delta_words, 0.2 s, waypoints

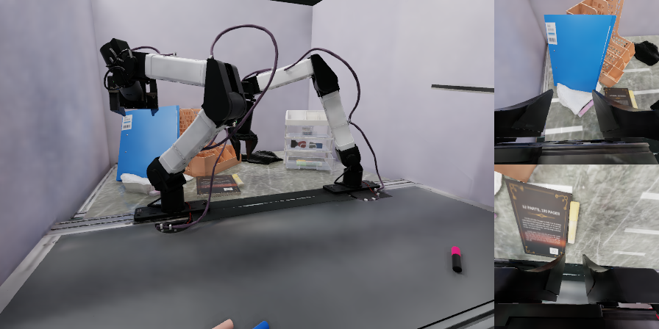R -17 193 907, -14 95 28, 92 1 40, 39. L -359 26 835, -24 30 92, 97 0 25, 86. Camera 307, 0 24 97, 100 0 0

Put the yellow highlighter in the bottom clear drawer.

R left 2 down 20 away 3 tipaway 3 cw 8 open 1 L right 0 open 1
